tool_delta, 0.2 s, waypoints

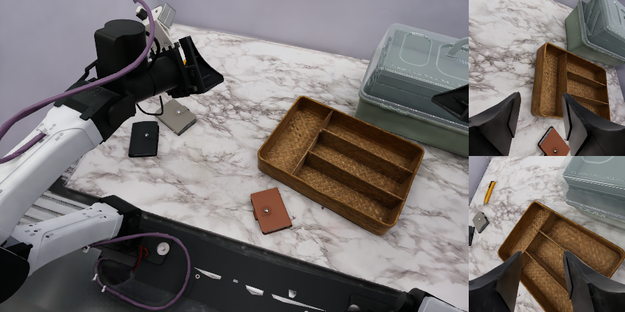R 386 414 371, -27 34 90, 90 43 11, 46. L -60 445 461, 63 30 72, 72 -57 -39, 46. Camera 714, -1 85 52, 100 1 0

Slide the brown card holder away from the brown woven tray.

R493507527497486486499 L463504517501485511499
